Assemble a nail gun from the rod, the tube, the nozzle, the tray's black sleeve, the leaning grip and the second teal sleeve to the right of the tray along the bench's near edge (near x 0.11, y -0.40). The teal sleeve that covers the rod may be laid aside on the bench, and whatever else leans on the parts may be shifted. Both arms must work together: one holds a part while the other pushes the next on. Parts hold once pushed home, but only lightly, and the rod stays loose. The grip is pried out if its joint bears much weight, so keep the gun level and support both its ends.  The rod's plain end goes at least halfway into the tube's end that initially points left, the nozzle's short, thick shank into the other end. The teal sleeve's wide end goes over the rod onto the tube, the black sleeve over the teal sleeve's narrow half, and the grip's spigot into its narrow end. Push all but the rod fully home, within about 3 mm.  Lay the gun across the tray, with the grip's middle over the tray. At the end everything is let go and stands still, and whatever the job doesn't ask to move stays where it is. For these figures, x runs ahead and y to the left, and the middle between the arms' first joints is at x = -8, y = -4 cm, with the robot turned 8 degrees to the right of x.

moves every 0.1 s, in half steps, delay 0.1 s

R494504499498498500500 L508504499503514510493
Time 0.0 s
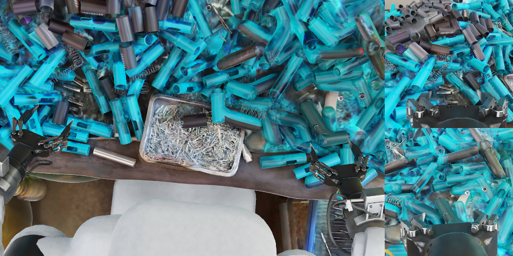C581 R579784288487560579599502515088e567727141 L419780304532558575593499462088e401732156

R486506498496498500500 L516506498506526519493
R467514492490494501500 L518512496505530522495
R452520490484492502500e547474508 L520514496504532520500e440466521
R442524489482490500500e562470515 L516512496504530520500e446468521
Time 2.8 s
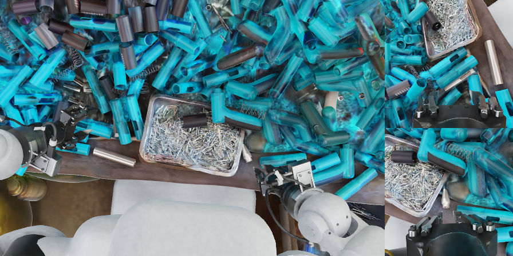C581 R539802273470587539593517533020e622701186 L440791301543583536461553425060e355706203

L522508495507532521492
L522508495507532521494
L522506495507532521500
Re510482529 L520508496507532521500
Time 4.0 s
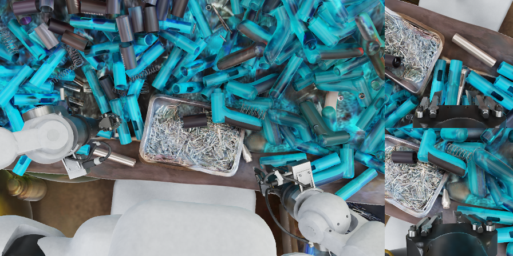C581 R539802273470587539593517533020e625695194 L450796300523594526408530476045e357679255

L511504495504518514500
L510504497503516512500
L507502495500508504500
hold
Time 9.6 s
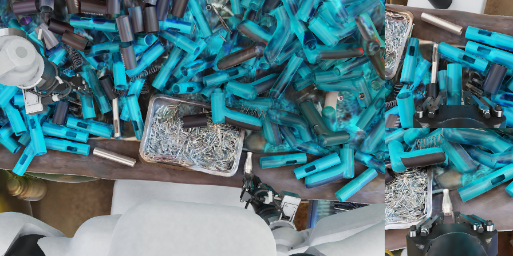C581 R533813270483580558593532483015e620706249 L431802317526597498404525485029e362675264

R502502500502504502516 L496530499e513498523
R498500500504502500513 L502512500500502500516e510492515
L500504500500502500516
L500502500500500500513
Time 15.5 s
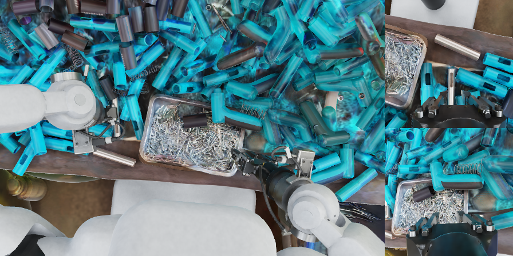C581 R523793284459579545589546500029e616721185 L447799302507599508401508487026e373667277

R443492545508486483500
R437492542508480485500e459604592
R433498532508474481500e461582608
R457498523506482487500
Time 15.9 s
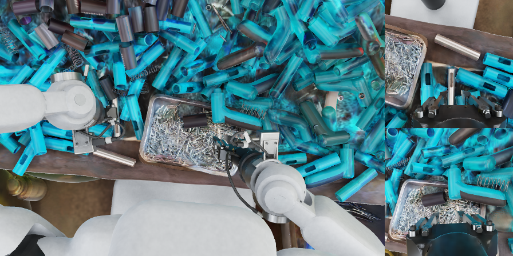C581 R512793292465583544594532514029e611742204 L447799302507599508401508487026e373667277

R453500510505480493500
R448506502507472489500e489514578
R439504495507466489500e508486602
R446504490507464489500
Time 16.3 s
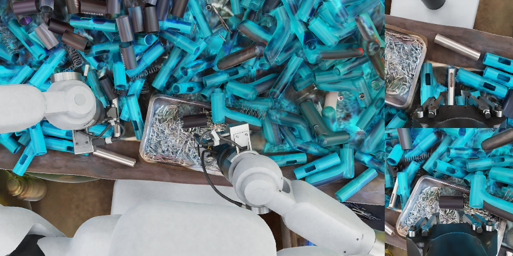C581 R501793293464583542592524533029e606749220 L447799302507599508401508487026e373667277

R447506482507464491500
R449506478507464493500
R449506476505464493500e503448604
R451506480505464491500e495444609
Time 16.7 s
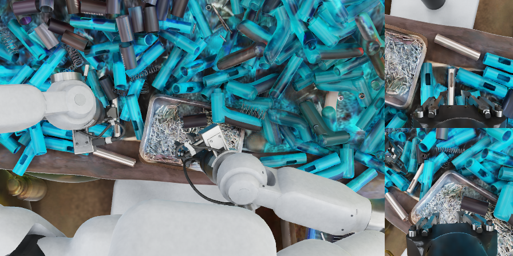C581 R489793289458584535581517557029e607742240 L447799302507599508401508487026e373667277

R451506480505462491500
R449508478505464493500
R451508480507464493500
R451506478505464493500e458436604
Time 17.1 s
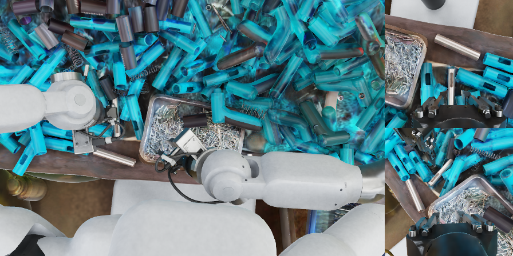C581 R478794284454585526563511577029e603732260 L447799302507599508401508487026e373667277

R456506483505468493500e455438594
R464506488505472493500
R471506490503478496500
R483502496502488498500e475462539
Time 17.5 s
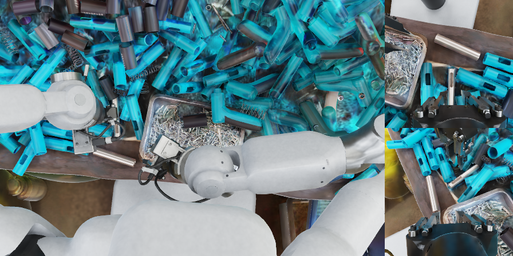C581 R469795280452586519544506589029e595722277 L447799302507599508401508487026e373667277

R487502496502490498500e475458539
R487502496504490498500
R485504494502490498500
R487504496500490498500e472460534
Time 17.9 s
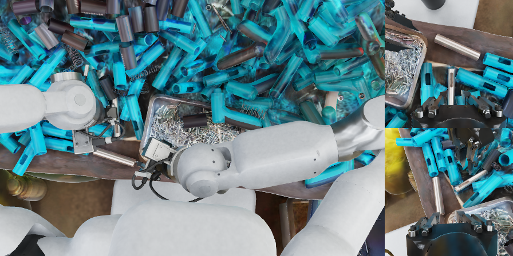C581 R466796278452586516537503593029e590716284 L447799302507599508401508487026e373667277

R490502497502492498500e470446538
R494502501504494498500
R491502495500494498500
R490502497500494498500e471458526
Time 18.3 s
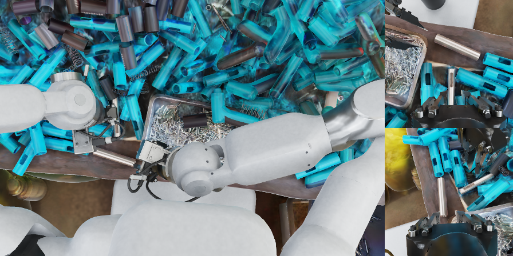C581 R464796277452587514531502595029e585709289 L447799302507599508401508487026e373667277

R492500499e469444528
hold
hold
hold
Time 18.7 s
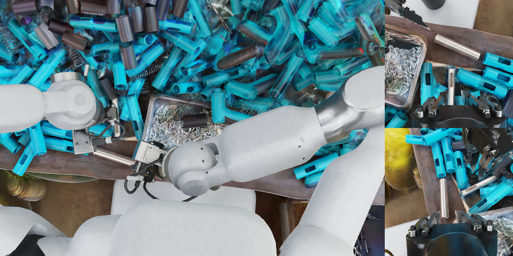C581 R462796277452587514529501596029e580704293 L447799302507599508401508487026e373667277

hold
R494528499502498500500 L506524501502504500500
R488552497506498499500 L511544505502506500500
R493542493e458498521 L504536498
R494534497502500498500e456486521 L502528500498502502500
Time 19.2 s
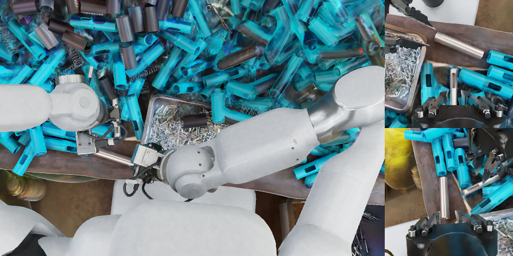C581 R461802276452586515529499596029e577707294 L448804302508599509401508490026e375669280

R493534505506500497500 L504528501
R492538501 L502528500500502500500
R494522499 L500518498
R494516503e479498509 L500516498
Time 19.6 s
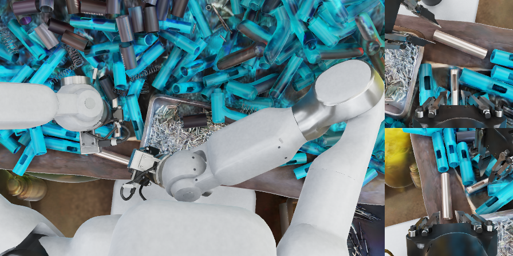C581 R459808276453587517529497596029e571707296 L449808303507599509401508491026e377671284

R492516503e477498509 L500518498
R495516505 L500518498
R495514505 L500514500
R494512501 L500512500
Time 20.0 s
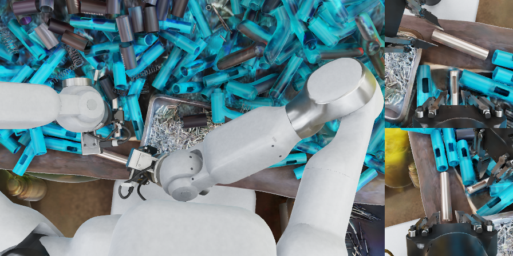C581 R458811277453587517529497596029e568707297 L449811303507599509401508491026e378673285

R494510501 L500508500
R494508501 L502508500
R494510501 L502510500
R496510500 L500510500
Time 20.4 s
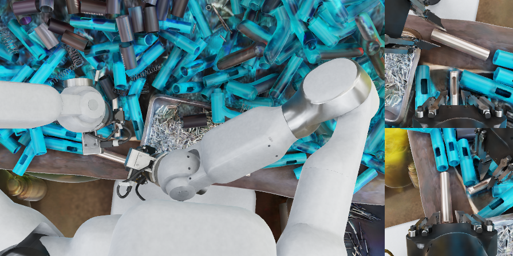C581 R457813277453587517529497596029e567709298 L449813303507599509401508491026e379674286

R498506498502500500471 L500508500500500500475
R500502498502500500471 L500504500500500500475
R500502498500500500480 L500502498498500500485
R500502498500500500480 L500502498498500500485
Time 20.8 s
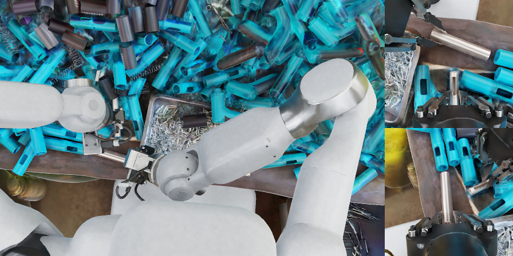C581 R456814278453587518529496596021e566709298 L449814303507599509401508491016e379674287

R500502498500500500480 L500502498500500500485
hold
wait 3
R502498498 L500496486
R502496498 L503490473
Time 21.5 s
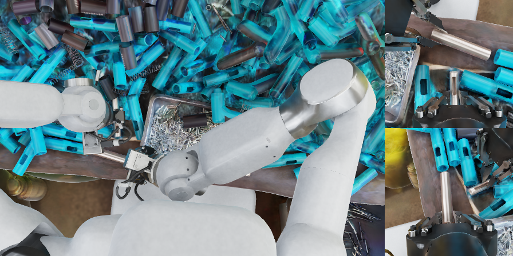C581 R456814277453586518529496596021e566709298 L449814303507599509401508491017e379674286

R502490500 L501462476
R500486502 L501436488500502500490
R499484504 L502424498
R497488504 L504452498
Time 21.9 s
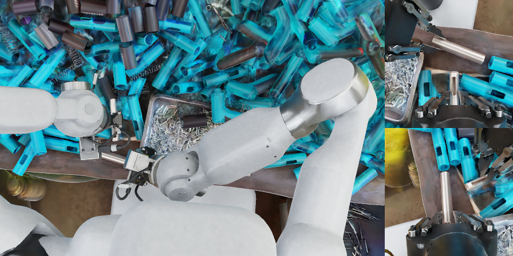C581 R456813277453587517529497596021e566709298 L449805299507599508401507492017e376670282

R503474506 L494462499498516500490
R507460505 L481456490494532501490
R511444507 L474466499498534502490
R517438506 L475482497498534502490
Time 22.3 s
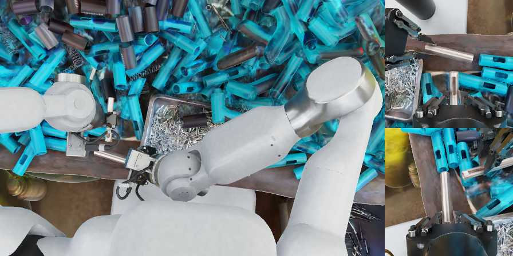C581 R458808277454587517529497596021e569705298 L446797298507600505401507507017e373665275

R522438511496496500490 L475490493494536503490
R516438518492490501490e533410492 L471492497494534503490
R512450535488486503490e527398489 L472492499496534502490
R511464543484482504490 L471492497496534500490
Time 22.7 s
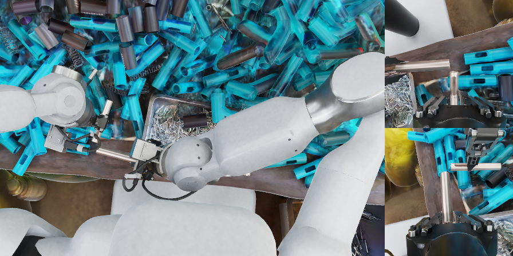C581 R462797277452587509523503597021e575692296 L441795296506600499406506534017e370663271

R511478555482482502490 L473492495496534500490
R505484560480480500490e488434497 L473494497496532502490e509472495
R504488562478480501490e466440506 L473492497496534502490e521458504
R504490568480480502490 L466492498497536504490
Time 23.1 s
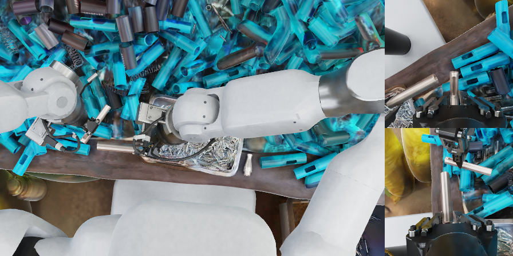C581 R463792284451586485507521598021e576679295 L436793295505600494418507557017e370660269

R506492562480482502490 L469492496494534503490
R503492556482482502490 L469492494495534505490e548440514
R500494546486486502490e460498515 L465492496497536504490e542450511
R501496540490490501490e465502512 L467492496497536504490
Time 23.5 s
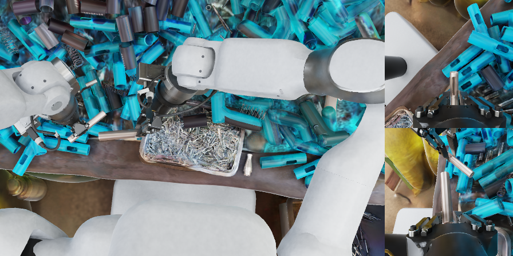C581 R464791292454581464491536593021e569676297 L431792293501599490437509577017e377650270

R501496526494494501490 L469492496497534504490
R498496520496496500490 L471492495494534503490e548454512
R497498508 L473492495494534503490e567444518
R497498506 L466492498497534506490
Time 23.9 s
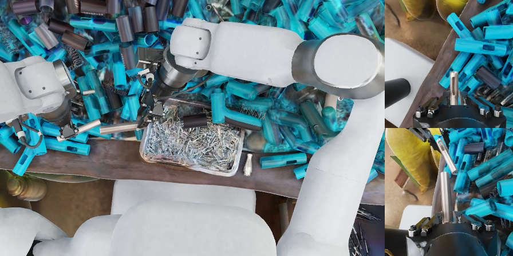C581 R465791297456579458487541590021e564677299 L426791292497599486460511591017e384643272

R498496502 L480496498498520502490
R498496500 L486496498498518502490e554464512
R498496500e508508499 L483494496496524502490e568460516
R498496500e510508499 L477492497497522504490
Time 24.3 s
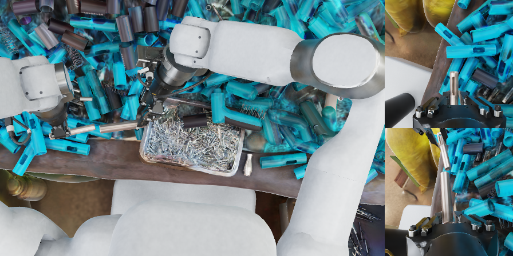C581 R465791297456579458487541590021e564677299 L422790291493599485477513597017e393636274

R496496499 L492496499498510502490
L506498501
L512500503e529490510
L512500503e534488512
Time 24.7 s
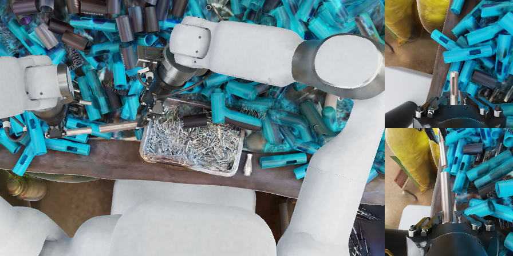C581 R464790297456579458487541590021e565678299 L421789291491598485484513598017e399634276

L508500501
L504502501
L502500500
hold
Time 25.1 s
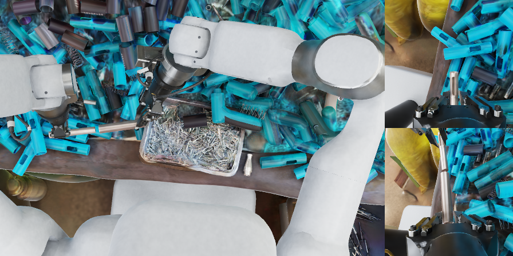C581 R464790297456579458487541590021e565678299 L422789291490598485484514598017e402632277

hold
L504500500
L510500499
L508500497
L508500497e523492505
L510500499e527492509
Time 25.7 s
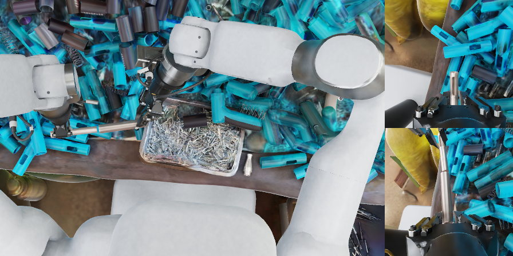C581 R464790297456579458487541590021e565678299 L424789292490598485484513598017e403632278

L506500499
L506500499
L508500499
L506498499
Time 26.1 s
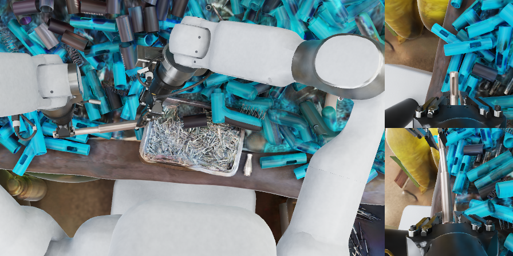C581 R464790297456579458487541590021e565678299 L425789292490598485484513598017e407631279

L504496500e516492500
L506496499e518490500
L504494500
L504500500502500498490
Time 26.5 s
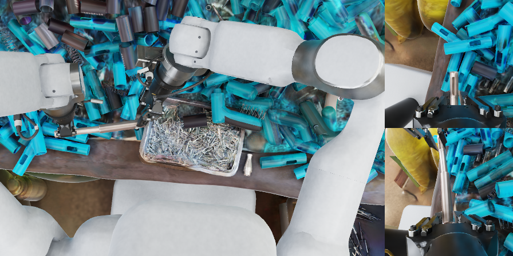C581 R464790297456579458487541590021e565678299 L426788292490598485484513598017e409631279

L508504501501500494490
L508508499501500492490
L508508499501500492490
L508506499501500492490
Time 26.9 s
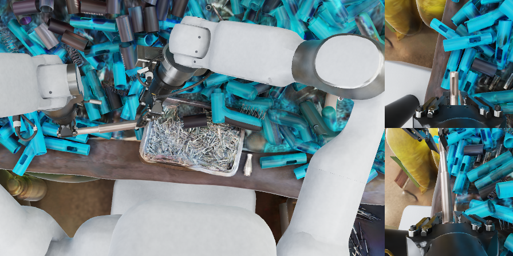C581 R464790297455579458486541590021e565678299 L427789292494599486485513598017e407631278

L510506499501500492490
L508506499501500492490
L510504499499500494490
L510504499500498496490
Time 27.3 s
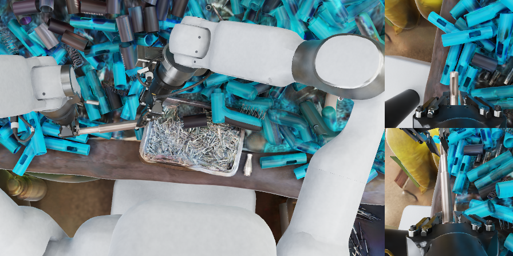C581 R464790297455579458487541590021e565678299 L429790292499599487486513598017e404632278

L512504501
L510502501500500496490
L510500501
L510500503
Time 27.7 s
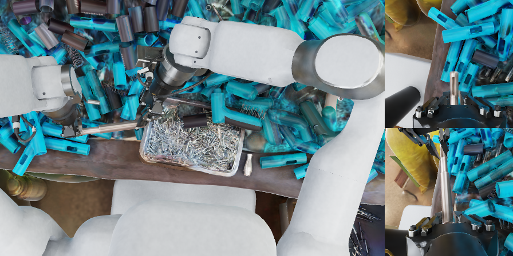C581 R464790297456579458487541590021e565678299 L431791292502599487486513598017e404633278

L512502503
L512502503
L512500501
L512500503
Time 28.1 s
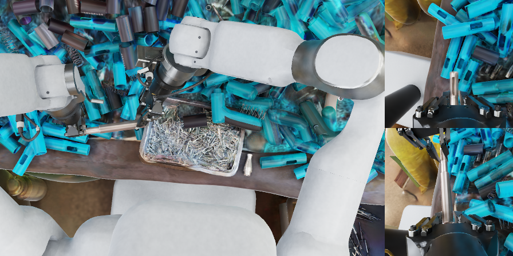C581 R464790297456579458487541590021e565678299 L433791293502599487486514598017e404633279

L512500503
L512500503
L512500503
L512502503
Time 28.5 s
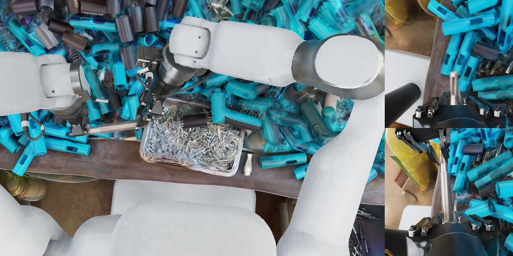C581 R464790297456579458487541590021e565678299 L436791293502599486486514598017e405633280

L510502503
L510500501
L510500501
L512500501
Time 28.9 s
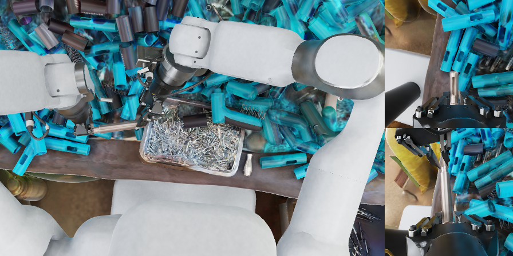C581 R464790297456579458487541590021e565678299 L438791293502599487486514598017e406634281

L512500501
L510500503
L506500501
hold
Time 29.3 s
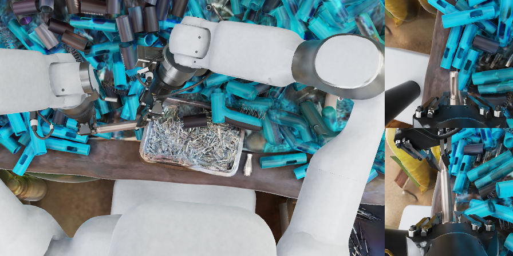C581 R464790297456579458487541590021e565678299 L440791294502599487486514598017e407634282

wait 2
L502500500500500500519
L502500500500500500519
L502500500500500500516
hold
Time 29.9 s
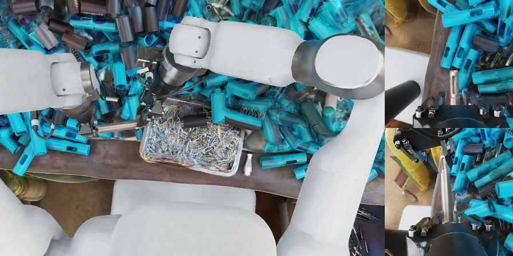C581 R464790297456579458487541590021e565678299 L440791294502599487486514598032e407634282

hold
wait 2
L529504505508500501500
L558508509514500502500
L552506498510502501500
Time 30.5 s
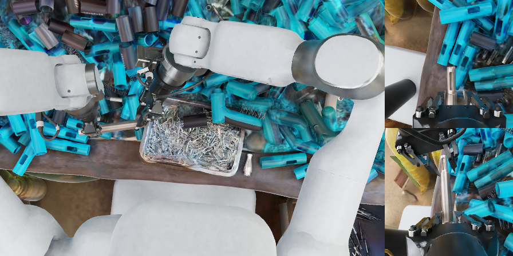C581 R464790297456579458487541590021e565678299 L444791296501600491485509598034e409634283

L552508498510502501500
L563508502514502500500
L552506498508504501500
L528502495
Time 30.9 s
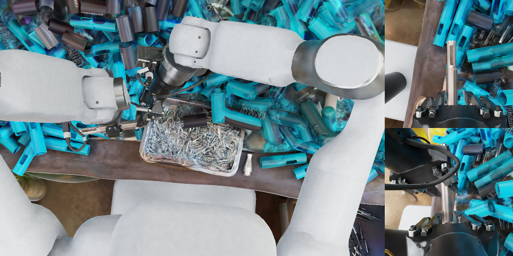C581 R464790297456579458487541590021e565678299 L455793297500600501485499599034e415636287

L516500500
L508500503502500500466
L502500502502500500466
L500500498500500498478
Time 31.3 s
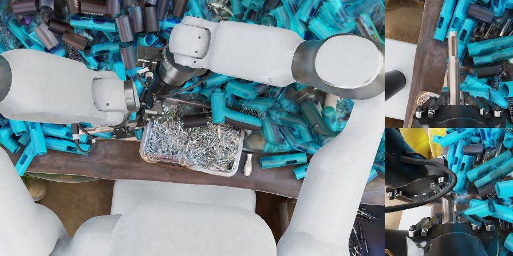C581 R464790297456579458487541590021e565678299 L458793297500600501486499599022e418636288

L500500498500500498480
L500500498498500500480
L500500498498500500480
R500500502500500500514
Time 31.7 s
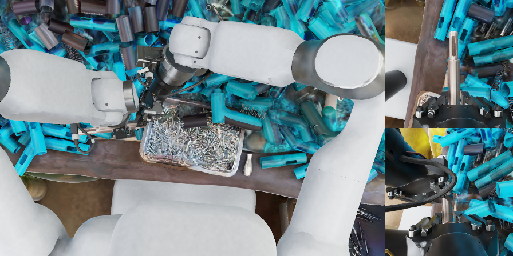C581 R464790297456579458487541590021e565678299 L458793297500600501486499599021e417636288

R500500502500500500510
R500500502500502500508
hold
hold
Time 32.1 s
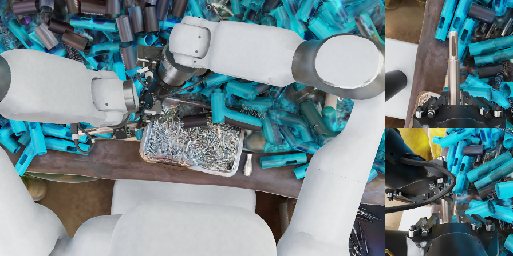C581 R464790297455579458487541590030e565678299 L458793296500600501486500599021e417636288

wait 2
R521480509502496500500 L498500500
R541460519502494502500 L496500500
R539458523 L496500499
R549482504502488504500 L492500499
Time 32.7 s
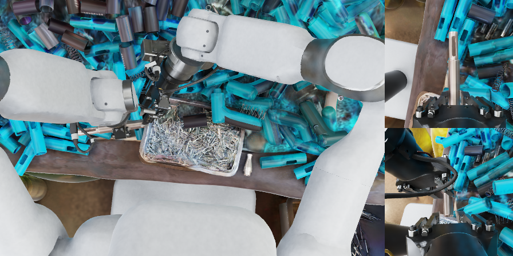C581 R469785299456579457485540590030e569675297 L458793296500600501486500599021e417636288

R563498486505476505500 L488500497502502500490
R571504485505476505500e544506483 L487500496
R567502484505478505500e546508480 L483500494500502500490
R564502480505478507500 L479500496500504500490
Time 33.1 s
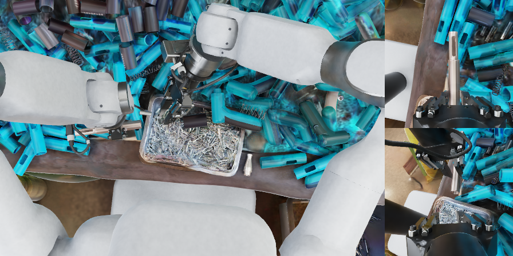C581 R482784298460579454469536588030e575673294 L455793296501600501487499599021e415636288

R564502478505476507500 L477500495
R566502482505476505500 L479500494500502500490
R569504484505476505500 L479500493
R567502484505478507500e541506477 L479500494500502500490
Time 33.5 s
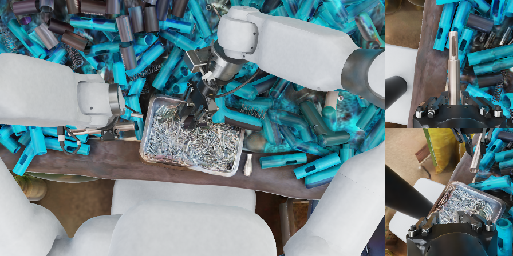C581 R496785294464579450452530582030e583672290 L451794296501600501489499599021e413636286

R566506482505476507500e541510477 L481500494500504500490
R564508478505472507500 L483500496
R552508482505478505500 L487500496
R552514482505476507500 L492498497
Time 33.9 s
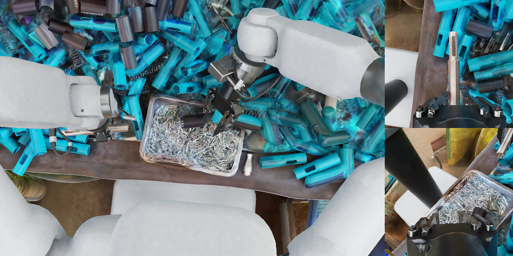C581 R509786291469579447436524573030e590673286 L448794295501600501491499600021e411635285

R560520479507468509500 L494498497
R559528475507466509500
R551530474507464509500
R543534475507464509500
